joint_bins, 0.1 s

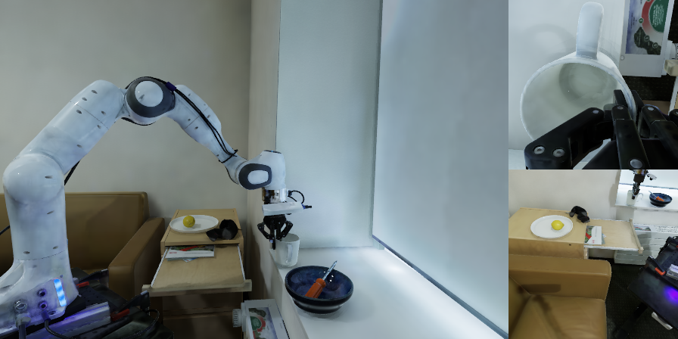R joints -16 40 -13 -98 11 140 -80, 605 -316 73, 3 -3 -100, -70 71 -4, 6. Camera -219 -831 487, 80 59 -14, 60 -80 0

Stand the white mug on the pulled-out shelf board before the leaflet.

128 125 127 128 127 125 128 0
